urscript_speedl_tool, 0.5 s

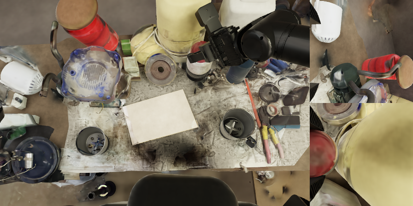R 108 722 410, -25 87 43, 86 0 51, 75. L -551 645 216, 37 58 73, 89 0 -45, 94. Camera 868, -7 95 29, 100 7 0

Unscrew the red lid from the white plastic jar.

speedl(in_tool([0.006, -0.015, -0.064, 0.00, -0.01, 0.00]), a=5) # right
rq_move(165) # right
speedl(in_tool([0.000, 0.000, 0.000, 0.00, 0.00, 0.00]), a=5) # left
rq_move(0) # left
